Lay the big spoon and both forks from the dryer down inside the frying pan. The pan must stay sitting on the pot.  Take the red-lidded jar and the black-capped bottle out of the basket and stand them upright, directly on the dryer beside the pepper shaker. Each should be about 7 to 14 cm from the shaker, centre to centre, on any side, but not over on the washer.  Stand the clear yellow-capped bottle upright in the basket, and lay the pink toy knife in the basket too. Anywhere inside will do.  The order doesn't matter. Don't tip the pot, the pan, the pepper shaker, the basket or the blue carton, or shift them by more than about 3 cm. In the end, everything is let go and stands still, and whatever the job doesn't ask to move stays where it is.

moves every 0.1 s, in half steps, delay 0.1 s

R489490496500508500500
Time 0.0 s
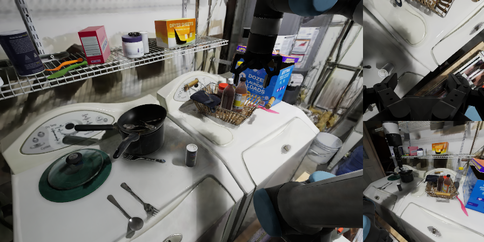C535 R554562388501600499599499487085

R480478490500516500500
R455488475500530500500
R436502462500540500500
R409530443500560500500
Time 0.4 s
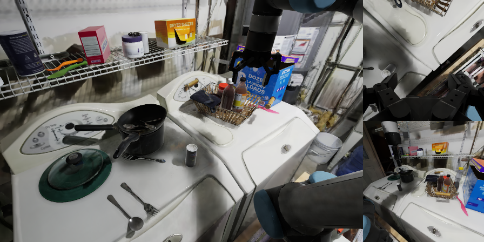C535 R551560387501600500598499479085

R389552428500576500500
R368576412500588500500
R354596401498596501500
R343608391498598501500
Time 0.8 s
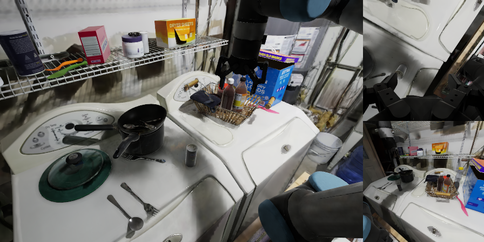C535 R539565380500600500589500454085

R338616386498600501500
R336620381497602499500
R335622379499602498500
R335624379499602498500
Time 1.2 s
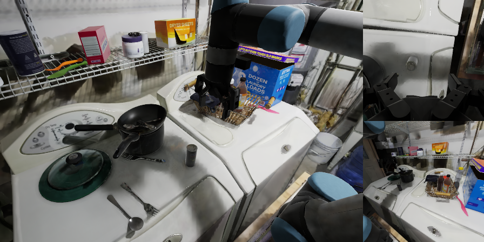C535 R519578367500600500562500421085

R335626379499602498500
R336628381499600498483
R337628380500598500483
R338630382500598500469
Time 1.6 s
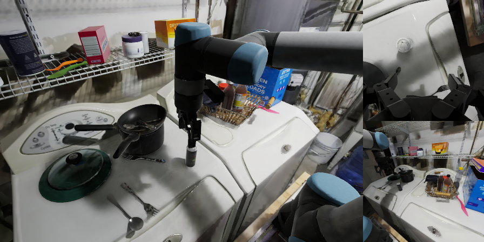C535 R499592353500600500524500403085

R340632381500596500469
R341632382499598498463
R343632386499600498472
R352624393499602498465
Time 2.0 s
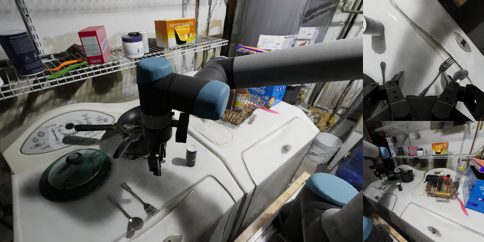C535 R479607340500600500483500401058

R365618400500602500472
R385604415500578500479
R404592428500554500486
R429576447500532500493
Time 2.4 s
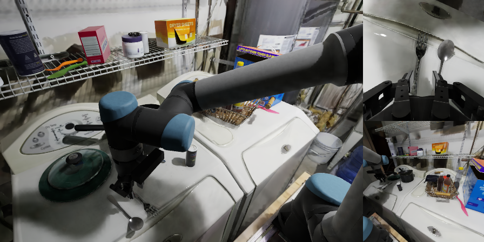C535 R462621328500600500446500416030

R451562461500518500500
R468542475499510498500
R483528483
R491516491
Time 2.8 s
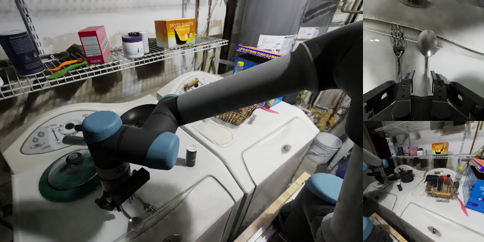C535 R455629323500600500437500422026

R497510495
R498506496
R500504496
R501502497
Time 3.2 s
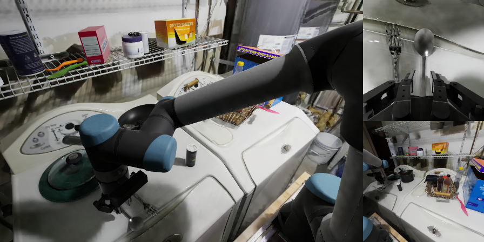C535 R454630322500600500436500423026

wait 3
R501514497
R501526493
R502536495
R503542496
R502538499
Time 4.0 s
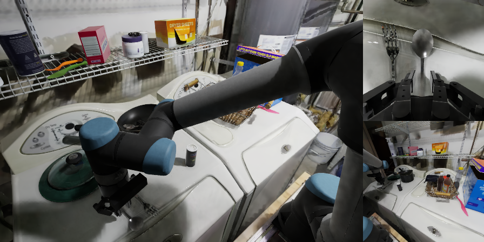C535 R454632322500600500436500423026

R502534499
R502524499
R502516499
R502510499
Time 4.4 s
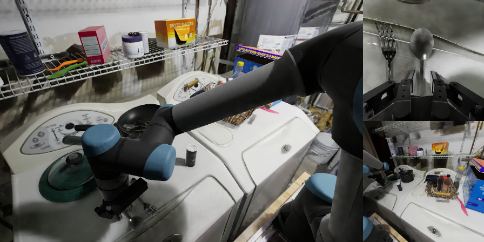C535 R454636321500600500436500423026

R503506501
R503504501503500501474
R504502500503500501474
R503500501503500501474
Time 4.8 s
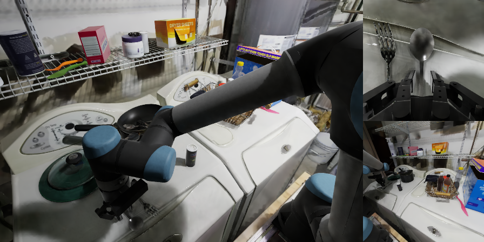C535 R454637321500600500436500423026

hold
R501492502500500500482
R499480498500500500494
R499466498500500500493
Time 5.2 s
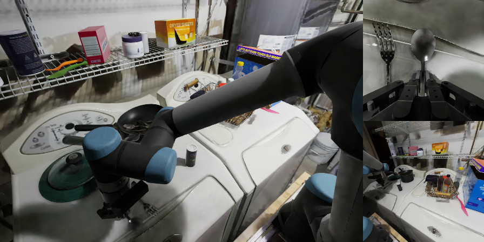C535 R454637321500600500436500423007

R497452499500500500493
R496446500
R496444500
R496456500
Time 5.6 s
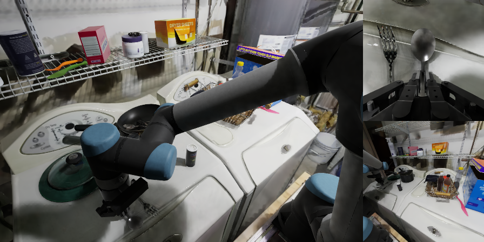C535 R455634321500600500436500423007

R496468502
R496476502
R496484502
R496486502
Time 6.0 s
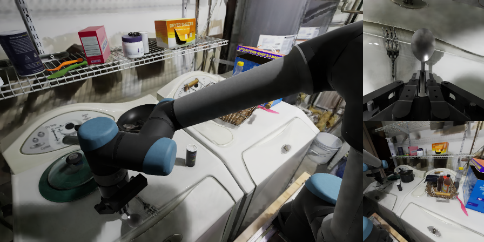C535 R455630321501600500436500423007

R496488502
R496490502
R496492502
R498494501
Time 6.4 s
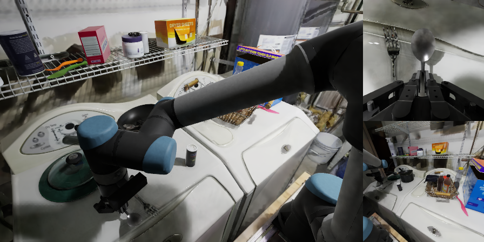C535 R454629321500600500436500423007

hold
hold
hold
hold
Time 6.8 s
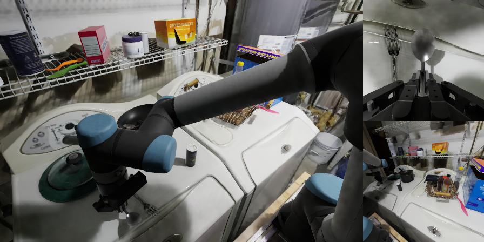C535 R454628321500600500436500423007

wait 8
R499488503
R500472504
R497440508499498498493
R495410513498496496493
R493372514498494496493
R492340517496492497493
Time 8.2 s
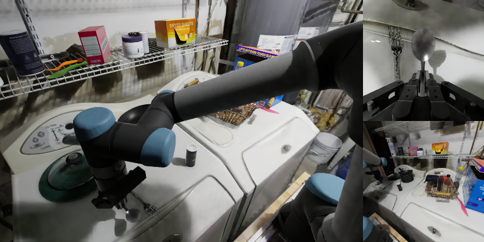C535 R454623322501600500437501422007

R492314530496490495493
R493296545496490495493
R495306578495488494493
R497320605495486494493
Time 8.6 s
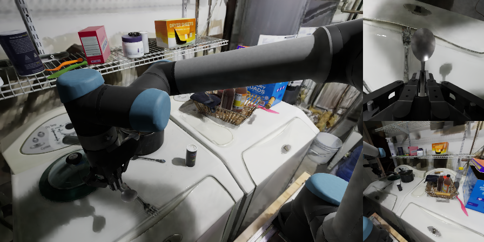C535 R453603325503600499440501420007

R496360643494486492493
R498396674494484492493
R501440700493484490493
R505470718493482490493
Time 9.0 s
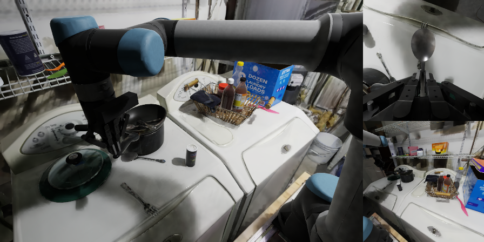C535 R452585341507600497445501416007

R511502727493482490493
R520524731493482490493
R530550724493482490493
R538570717493482490493
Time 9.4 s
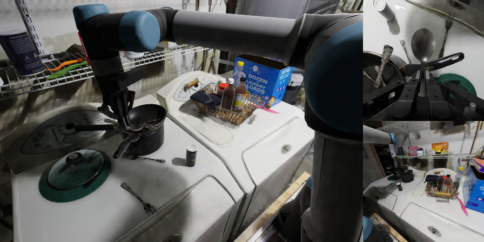C535 R453584367511599495452501412007

R539578696493484490493
R539582678493484490493
R536576647496488491493
R531570622497492495493
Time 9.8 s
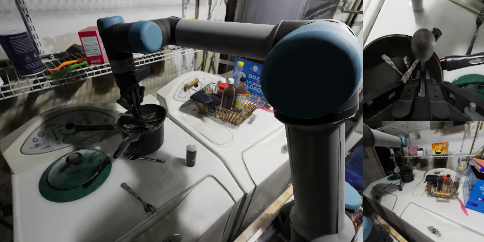C535 R458593391516599493458500409007

R525562586
R517556556
R512550530
R507544514
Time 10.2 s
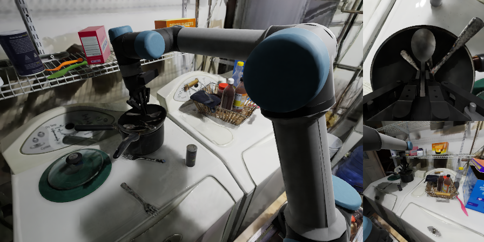C535 R461600403517598493461500408007

R505532506
R504522503
R502514504
R501508502
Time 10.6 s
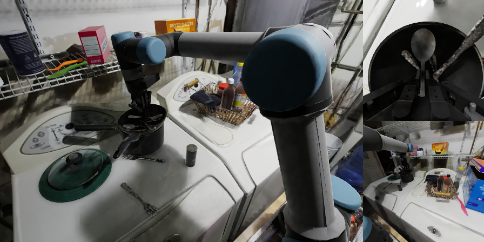C535 R462604404517598493461500408007

R501506502
R501504502
hold
hold
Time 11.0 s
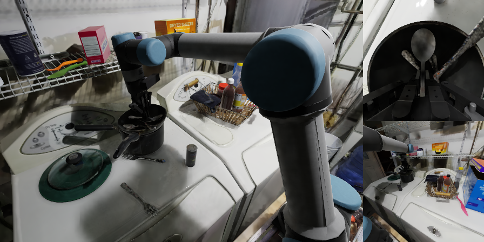C535 R462605404518598492461500408007

hold
R500500500500500500514
R500498500500500500514
R500498500500500500514
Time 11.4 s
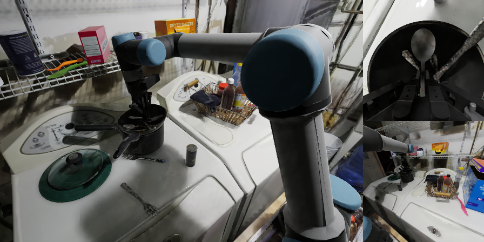C535 R462605404518598492461500408007

R500498500500500500514
R500498500500500500511
hold
hold
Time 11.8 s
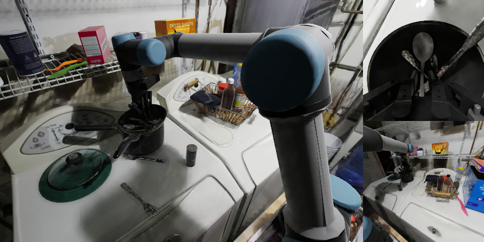C535 R462605404518598492461500408021

hold
R497482493503506505500
R494468487507510510500
R493446461509516515500
R494430436511518519500
R501422394510516517500
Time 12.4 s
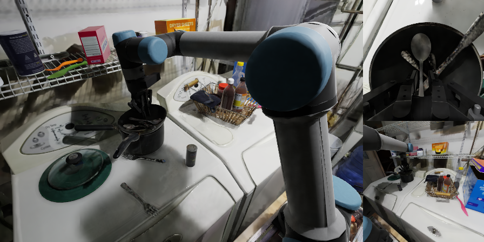C535 R461602403515599494457501410021

R505418361509516515500
R512436322509514515500
R518454293509514515500
R521478271509514515500
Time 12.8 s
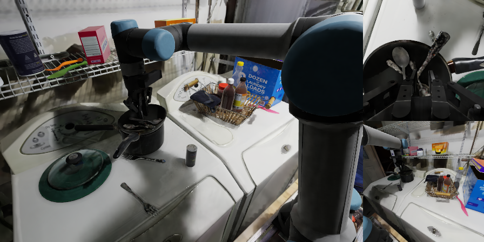C535 R462593388508600497451502413021

R525496261508514516500
R524526263508514516505
R522552273508514516505
R515594301508516516505
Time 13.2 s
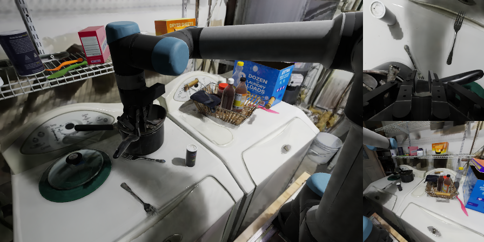C535 R464593358501600501445502416021

R508630328509516515505
R501656369509516515500
R495670405509516515500
R493660437509514514500
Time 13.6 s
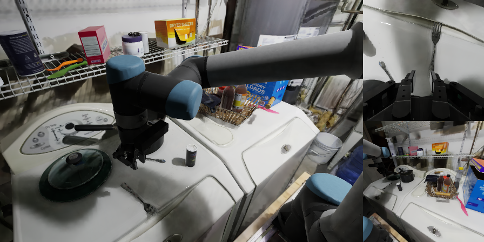C535 R465606340496600505440501420026

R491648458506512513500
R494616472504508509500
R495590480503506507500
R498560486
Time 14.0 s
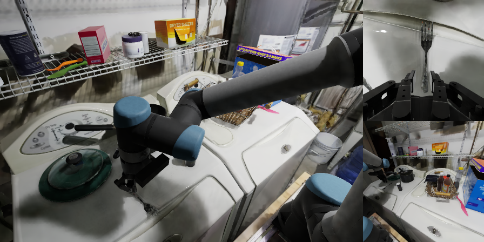C535 R464624335491599508436500423026

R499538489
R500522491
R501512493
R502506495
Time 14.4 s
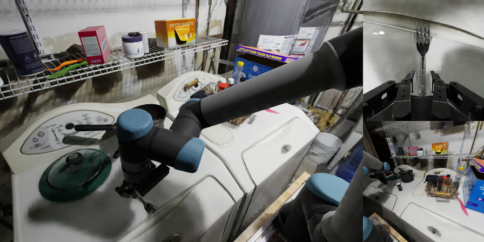C535 R463629334489599509435500424026

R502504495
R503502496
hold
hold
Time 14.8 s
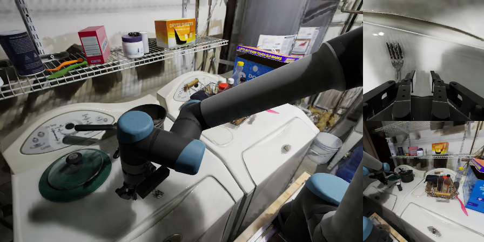C535 R463630333489599509435500424026

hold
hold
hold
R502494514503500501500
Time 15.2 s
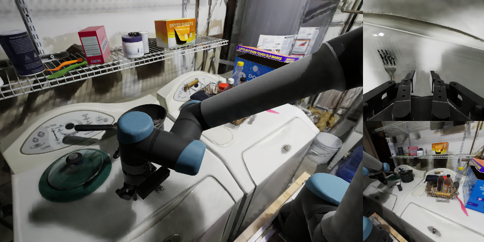C535 R464630333489599509435500424026

R505490529504500505500
R509486557509498509500
R514484582510498513500
R516488596512498516500
R518494604512498516500
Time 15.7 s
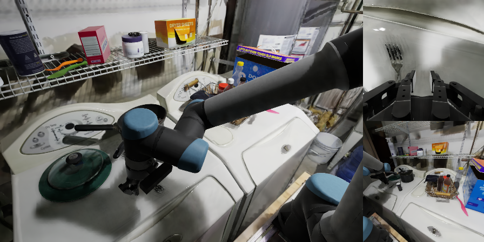C535 R464629338486598512436500423026

R516498590511500515500
R513502575510500511500
R510502550508500507500
R506500532504500505500
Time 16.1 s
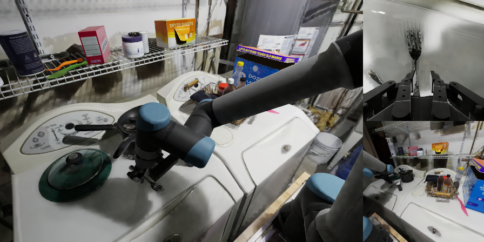C535 R466629349481597516436500423026

R505498520
R501498513
R502498508
R501498506
